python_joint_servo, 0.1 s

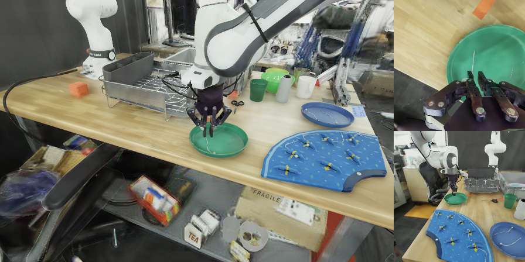R joints 1 56 23 -82 -24 132 -131, 676 234 40, 0 0 -100, -31 -95 0, 16. Camera 179 524 414, 75 -38 -54, -44 -90 2
arm.servo_j([0.025, 0.972, 0.393, -1.424, -0.416, 2.296, -2.292])
arm.gripper.move(0.016)

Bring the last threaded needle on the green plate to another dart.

arm.servo_j([0.028, 0.979, 0.392, -1.411, -0.420, 2.290, -2.284])
